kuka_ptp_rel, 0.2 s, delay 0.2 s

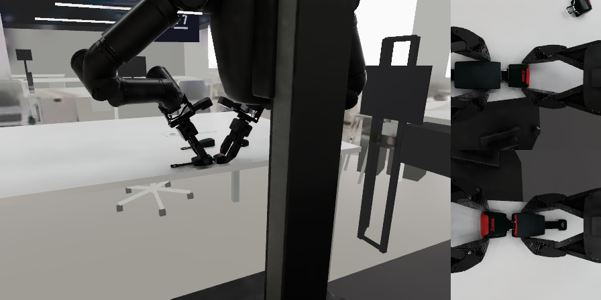R joints -8 -28 49 -120 29 53 61, 283 3 12, 3 50 -87, 100 -5 0, 51. L joints -20 50 -56 -123 -4 47 -50, 287 82 15, -3 -47 -88, -100 5 0, 50. Camera -782 470 373, 88 -39 -27, -41 -91 0

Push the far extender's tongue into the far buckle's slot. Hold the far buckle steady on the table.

R: PTP_REL {A1 -0.37, A2 0.39, A3 0.18, A4 0.35, A5 0.10, A6 0.15, A7 0.15}
R: GRIP(27.7)
L: GRIP(28.3)
